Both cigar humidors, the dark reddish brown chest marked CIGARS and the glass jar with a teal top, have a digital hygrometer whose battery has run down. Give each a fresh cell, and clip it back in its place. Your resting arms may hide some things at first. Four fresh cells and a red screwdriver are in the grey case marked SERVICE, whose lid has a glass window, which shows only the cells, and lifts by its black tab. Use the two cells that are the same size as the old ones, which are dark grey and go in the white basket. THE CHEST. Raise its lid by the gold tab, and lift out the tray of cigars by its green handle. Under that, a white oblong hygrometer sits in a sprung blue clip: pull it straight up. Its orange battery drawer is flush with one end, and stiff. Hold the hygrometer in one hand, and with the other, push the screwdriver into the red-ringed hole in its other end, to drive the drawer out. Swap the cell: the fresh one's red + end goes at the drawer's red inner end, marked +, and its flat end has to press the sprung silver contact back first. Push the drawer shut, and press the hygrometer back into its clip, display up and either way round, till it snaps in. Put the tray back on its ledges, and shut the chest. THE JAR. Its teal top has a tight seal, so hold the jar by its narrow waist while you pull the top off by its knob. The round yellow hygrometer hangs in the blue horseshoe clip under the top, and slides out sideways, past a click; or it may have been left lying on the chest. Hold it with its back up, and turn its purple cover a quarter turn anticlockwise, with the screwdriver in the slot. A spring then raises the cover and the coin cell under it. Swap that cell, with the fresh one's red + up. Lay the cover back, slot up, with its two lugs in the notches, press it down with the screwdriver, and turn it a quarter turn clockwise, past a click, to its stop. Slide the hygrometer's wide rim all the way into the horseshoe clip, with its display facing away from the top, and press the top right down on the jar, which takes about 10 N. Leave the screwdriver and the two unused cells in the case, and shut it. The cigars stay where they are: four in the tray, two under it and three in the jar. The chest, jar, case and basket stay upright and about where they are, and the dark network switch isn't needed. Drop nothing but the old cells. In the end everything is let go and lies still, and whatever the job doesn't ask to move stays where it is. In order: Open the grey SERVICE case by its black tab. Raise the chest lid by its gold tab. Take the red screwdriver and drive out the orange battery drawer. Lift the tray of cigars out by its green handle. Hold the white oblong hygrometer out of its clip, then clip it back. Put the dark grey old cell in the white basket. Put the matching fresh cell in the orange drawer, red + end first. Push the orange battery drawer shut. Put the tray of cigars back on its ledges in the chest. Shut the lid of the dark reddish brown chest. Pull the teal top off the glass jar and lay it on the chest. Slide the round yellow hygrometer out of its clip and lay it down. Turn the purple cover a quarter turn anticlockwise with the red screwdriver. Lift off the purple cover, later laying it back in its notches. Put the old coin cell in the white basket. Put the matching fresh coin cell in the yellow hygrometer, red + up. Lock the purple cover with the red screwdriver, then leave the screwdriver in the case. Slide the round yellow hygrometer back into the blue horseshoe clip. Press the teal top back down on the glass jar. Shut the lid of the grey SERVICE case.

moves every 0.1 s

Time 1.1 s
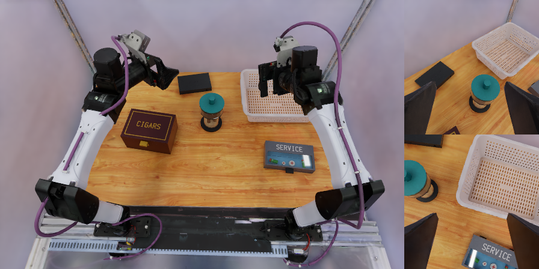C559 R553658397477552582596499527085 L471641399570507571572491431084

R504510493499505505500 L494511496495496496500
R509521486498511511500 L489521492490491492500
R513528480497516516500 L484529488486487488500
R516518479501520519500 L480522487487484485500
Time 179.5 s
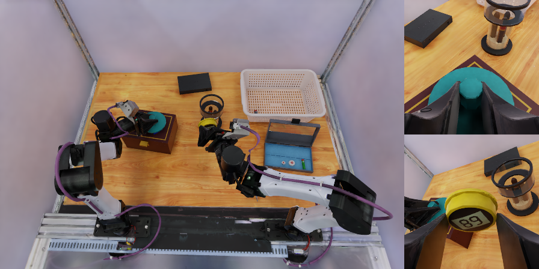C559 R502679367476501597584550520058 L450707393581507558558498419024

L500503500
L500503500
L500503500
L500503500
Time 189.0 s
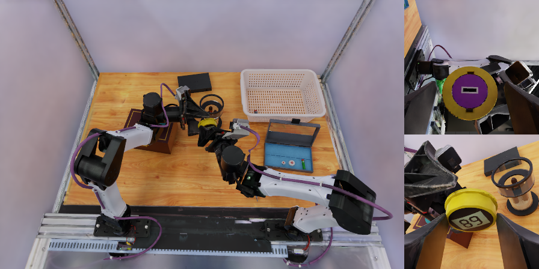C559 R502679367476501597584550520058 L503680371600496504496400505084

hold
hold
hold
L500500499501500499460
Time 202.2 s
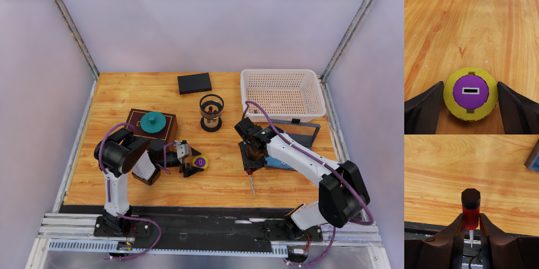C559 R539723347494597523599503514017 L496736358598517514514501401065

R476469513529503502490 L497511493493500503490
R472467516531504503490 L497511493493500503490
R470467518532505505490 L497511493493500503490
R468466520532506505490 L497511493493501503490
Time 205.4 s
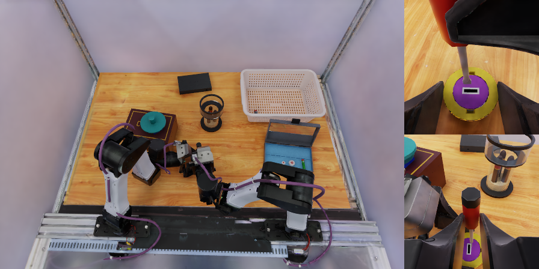C559 R493708361482502598598497518017 L496736358598517514514501401065

R500496498 L497511493493501503490
R500497499 L497511493493500503490
R500498500 L498511493493500503490
L498511493493501503490
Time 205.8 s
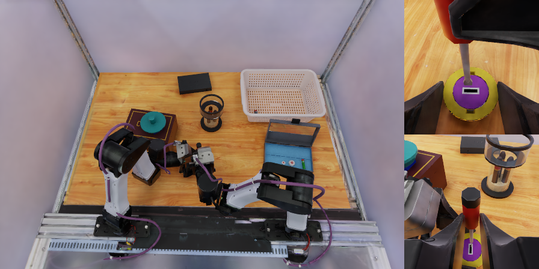C559 R493707360482501598598499518017 L496736358598517514514501401065

L497511494493500503490
L498511494493500503490
R500501500 L498511493493500503490
R501503499499501500490 L498511493493500503490
R501505498 L497511494493500503490
R502507498499502500490 L497511493493501503490
R501507499 L498511493493501503490
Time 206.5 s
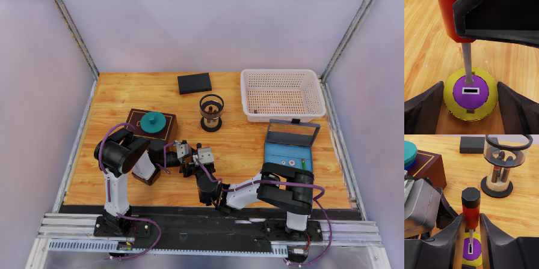C559 R493707360483501599599499517017 L496736358598517514514501401065

R501507499 L498511494493500503490
R501508500 L498511494493500503490
R500508500 L498511494493500503490
R500509500 L497511494493500503490
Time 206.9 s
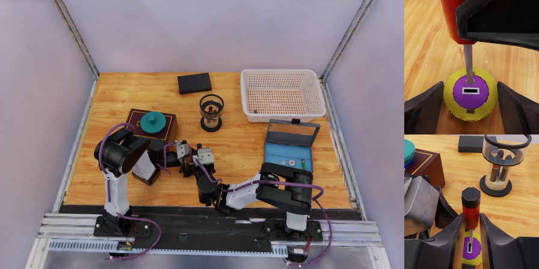C559 R493708360484501599599499516017 L496736358598517514514501401065

R500510500 L497511494493500503490
R500510500 L498511494493501503490
R500510500 L498511493493501503490
R500508500 L498511494493500503490
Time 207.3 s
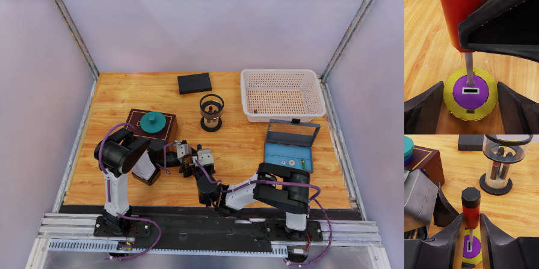C559 R493710360484501599599498516017 L496736358598517514514501401065

R500507500 L498511493493501503490
R500505500 L498511494493500503490
R500505500 L498511493493500503490
R500505500 L498511494493500503490
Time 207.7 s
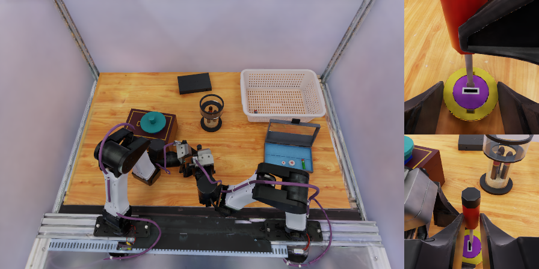C559 R493710360484501599599499516017 L496736358598517514514501401065

R500505500 L498510494493500503490
R500505500 L497511494493501503490
R500503500 L498511494493501503490
L498510494493500503490
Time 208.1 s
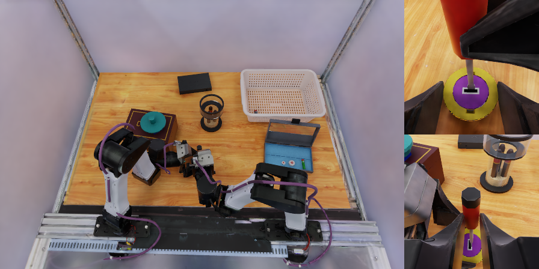C559 R493711360484501599599499516017 L496736358598517514514501401065

L498510494493500503490
L498511493493501503490
R500500500 L497511494493500503490
R499500500 L497511493493500503490
R498500499 L498511493493500503490
R497500499 L498511493493501503490
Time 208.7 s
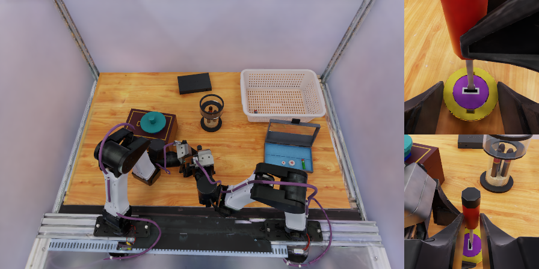C559 R493711360484501599599499516017 L496736358598517514514501401065

R497500499 L498511494493501503490
R497501500 L498511493493500503490
R497501500 L498511493493500503490
R497502500 L497511493493501503490
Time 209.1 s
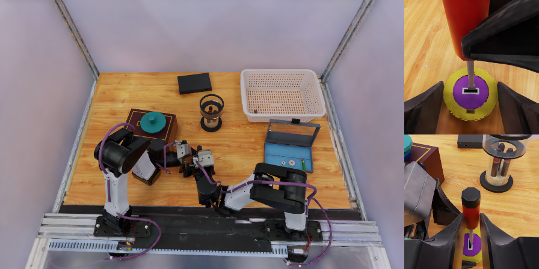C559 R493712360484501599599500516017 L496736358598517514514501401065

R497503500 L497511494493501503490
R497503500 L498511494493500503490
R497503500 L498511493493501503490
R497503500 L497511494493500503490
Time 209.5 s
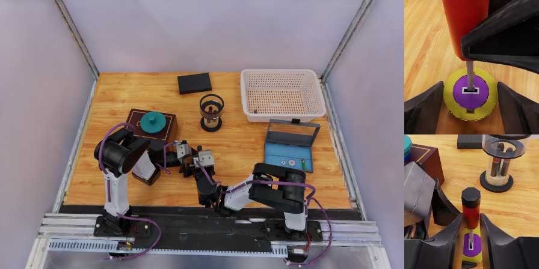C559 R493712360485501599599501515017 L496736358598517514514501401065

R497503500 L498511493493500503490
R497502500 L498511493493501503490
R497500500 L498511493493501503490
R498500500 L498511494493500503490
R498500500 L498511494493500503490
R498499500 L497511493493501503490
L498511494493501503490
L498511494493500503490
R499504501499493497490 L498511493493500503490
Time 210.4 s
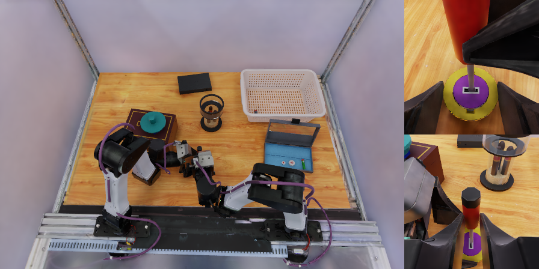C559 R493713360485501599599500515017 L496736358598517514514501401065

R500507501498486495490 L497510493493501503490
R501509501498480495490 L498511494493501503490
R502510500498475496490 L498511493493501503490
R502511500498474496490 L498511493493500503490
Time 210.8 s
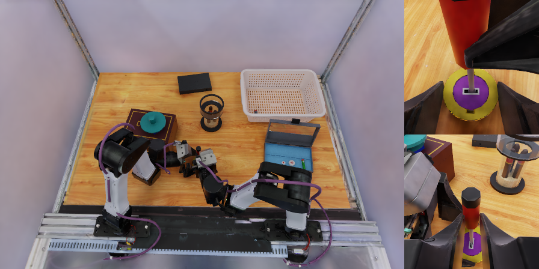C559 R492713360468502595595499532017 L496736358598517514514501401065

R502512500497473496490 L498510494493500503490
R501513499497472496490 L498511493493501503490
R500514498497472495490 L497511494493501503490
R501515497496472495490 L498511494493500503490
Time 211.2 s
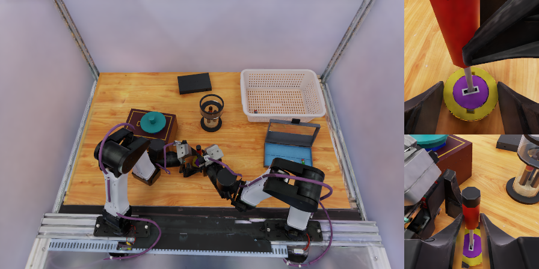C559 R492713361447503585585500553018 L496736358598517514514501401065

R501516496496472495490 L498511493493501503490
R501516494496471495490 L498510494493501503490
R502517493496472496490 L498511494493500503490
R502517492496472496490 L498511494493501503490
